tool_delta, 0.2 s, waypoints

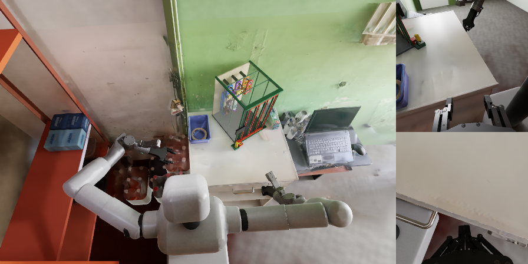R 389 1303 389, -27 80 54, 90 0 44, 0. L -156 1094 501, 89 42 -15, -17 0 -99, 51. Camera 1241, -1 85 52, 100 1 0

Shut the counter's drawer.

R505502500499502500500 L500500500500500500501
